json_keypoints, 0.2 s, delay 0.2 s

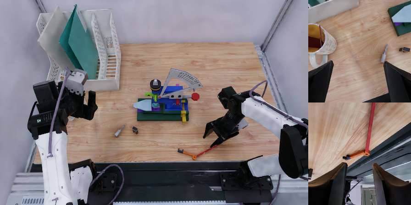R 150 -175 69, -13 24 -96, -88 -47 1, 39. L 229 302 240, 78 -26 -57, -34 -94 -4, 76. Camera -200 51 920, 53 0 -85, -1 -100 -1
{"right": {"points": [165.9, -203.3, 184.5, 176.0, -160.8, 68.8, 123.6, -188.9, 69.2]}, "left": {"points": [135.1, 332.7, 308.6, 212.4, 256.5, 238.5, 244.9, 346.5, 242.0]}}

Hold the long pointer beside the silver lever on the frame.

{"right": {"points": [155.0, -204.1, 164.6, 157.9, -163.7, 47.7, 104.8, -191.4, 52.2]}, "left": {"points": [135.2, 332.7, 308.5, 212.4, 256.5, 238.3, 244.9, 346.4, 241.7]}}
